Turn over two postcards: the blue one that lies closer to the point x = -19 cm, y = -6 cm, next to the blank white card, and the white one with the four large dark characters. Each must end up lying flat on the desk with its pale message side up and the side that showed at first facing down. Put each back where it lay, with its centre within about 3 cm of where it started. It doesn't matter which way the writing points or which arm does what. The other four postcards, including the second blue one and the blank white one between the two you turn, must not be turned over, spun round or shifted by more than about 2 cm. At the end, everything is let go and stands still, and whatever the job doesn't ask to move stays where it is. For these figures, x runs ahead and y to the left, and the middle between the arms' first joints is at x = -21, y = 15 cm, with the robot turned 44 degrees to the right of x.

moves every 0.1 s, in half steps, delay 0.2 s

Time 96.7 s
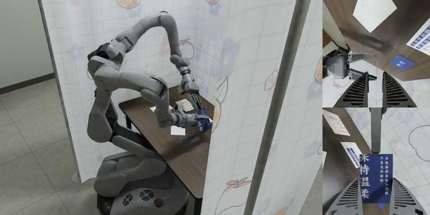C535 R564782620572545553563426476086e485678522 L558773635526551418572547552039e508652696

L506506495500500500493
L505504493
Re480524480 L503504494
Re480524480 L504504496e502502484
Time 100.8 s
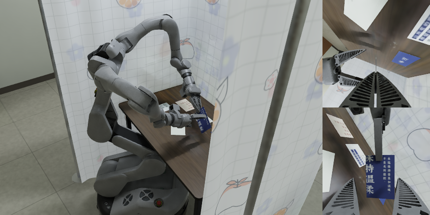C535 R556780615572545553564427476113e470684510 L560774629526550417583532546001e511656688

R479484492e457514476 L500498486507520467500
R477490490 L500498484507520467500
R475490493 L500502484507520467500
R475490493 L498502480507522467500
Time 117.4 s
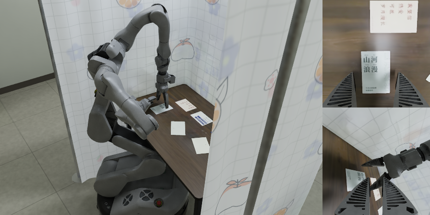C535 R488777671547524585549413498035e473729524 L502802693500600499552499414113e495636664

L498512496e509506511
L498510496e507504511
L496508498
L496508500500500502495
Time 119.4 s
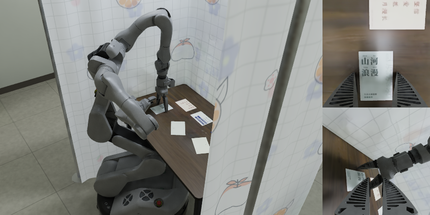C535 R488777671547524585549413498035e473729524 L502809693500600499552499414104e500642666

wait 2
L500500498500498502495
L500500498500498502495
L498500500500500500495
L498500500502500500495
L500500500500500500495
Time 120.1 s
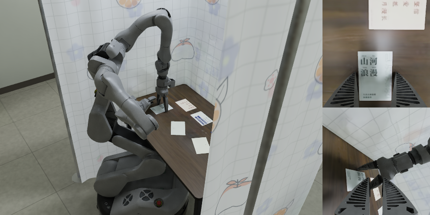C535 R488777671547524585549413498035e473729524 L502809693500600499552499415099e500642666

L500500504500500500495
L500500502500500500495
L500500498500500500495
L500500498500500500495
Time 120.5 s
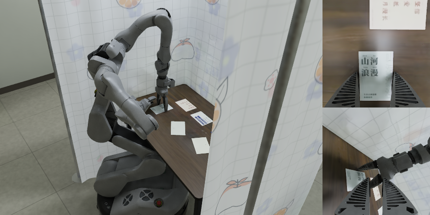C535 R488777671547524585549413498035e473729524 L502809693500600499552499415090e500642666

L500500500500500500495
L500500500500500500495
L500500500500500500495
L500500500500500500495
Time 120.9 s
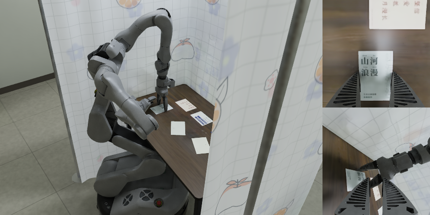C535 R488777671547524585549413498035e473729524 L501809693500600499552499415086e500642666

L500500500500500500508
hold
hold
hold
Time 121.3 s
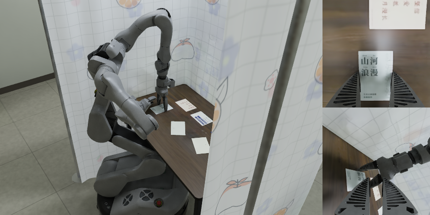C535 R488777671547524585549413498035e473729524 L502809693500600499552499415086e500642666

L500488500
L500476500
L500476502
L500476504
L498472504
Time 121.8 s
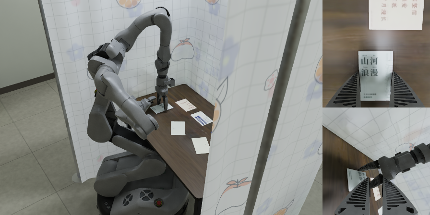C535 R488777671547524585549413498035e473729524 L502806692500600499552499415086e498639666

L498468504
L500472504
L500472504503496506500
L499470506505490512500
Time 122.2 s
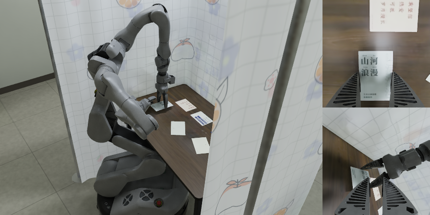C535 R488777671547524585549413498035e473729524 L502801693500600499552499415086e494635666

L505468506505488512500
L504476504503492508500
L505476506503486514500
L503472508506480521500
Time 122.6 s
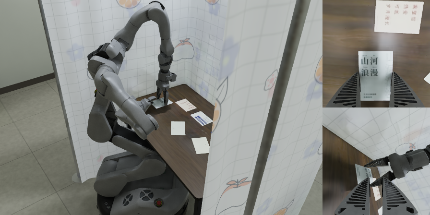C535 R488777671547524585549413498035e473729524 L501796693492600501558505418086e492632666

L505474506507478525500
L501480506507478525500
L499484508507478525500
L499484508507478525500
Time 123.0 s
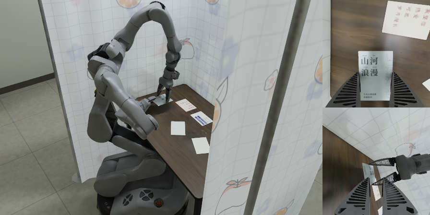C535 R488777671547524585549413498035e473729524 L502791694476597504568520429086e494634667

R503502510 L499482508507478525500e536544498
R508504517 L497480508507478525500e534546498
R508510519 L497480508507484523500
R508510519 L497482508506486517500
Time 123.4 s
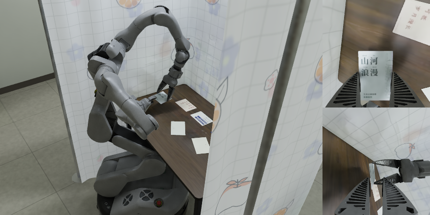C535 R489777673547524585549413497035e473730525 L502786696459591502574535443086e500641668

R505508512 L497490506503492510500
R505508510 L497496506
R507508513 Le505512489
R506508515 Le503512488
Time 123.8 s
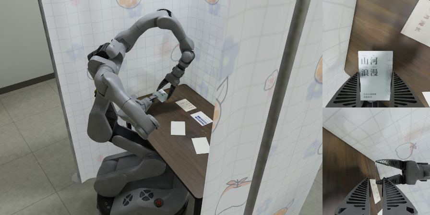C535 R491778676547524585548413498035e474732528 L502784696451587502574542448086e503645668

R503506514
R503506512
R503506512
R503506510
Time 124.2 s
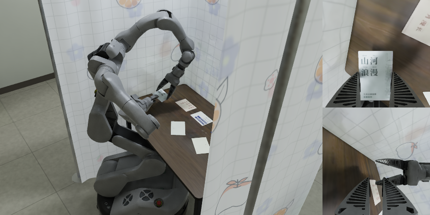C535 R492778679547524585548413498035e475733530 L501784697451587501574543448086e504646667

R501506508
R503506506500498500489
R503504506500498500489
R503502508500500500495e496506502
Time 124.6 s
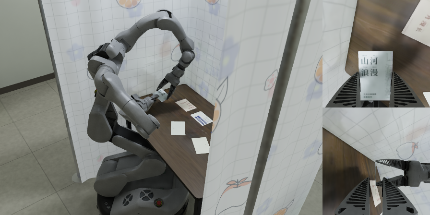C535 R493779680547524585549413498029e475735531 L501784697451587502574543448086e504646667

R503502508e494510503
R501504506
R502502504
R502502504
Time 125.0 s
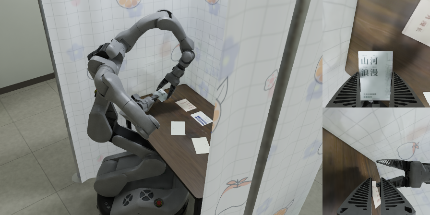C535 R493780682547524585549413498023e475735532 L501784697451587502574543448086e504646667

R504504504
R502504504
R500504504
R500504504
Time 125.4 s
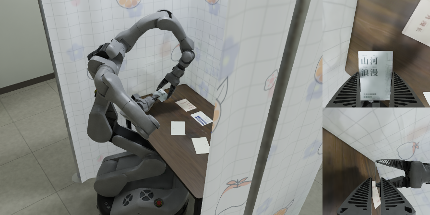C535 R494780683547524585548412498023e475736532 L501784697451587502574543448086e504646667

R502504504
R501502506
R501502506
R500504504
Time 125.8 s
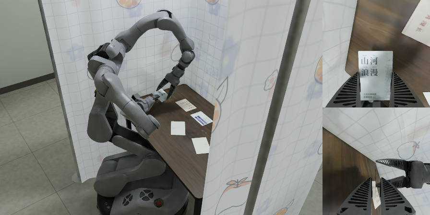C535 R494780683547524585548412498023e475736533 L501784697451587502574543448086e504646667

R500504504
R498502502500500502477
R498502500500500502477
R500502500500500502494
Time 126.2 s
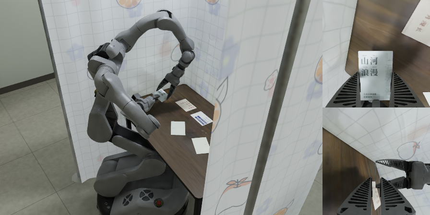C535 R495780684547524585548412498007e475737534 L501784697451587502574543448086e504646667

hold
hold
hold
hold
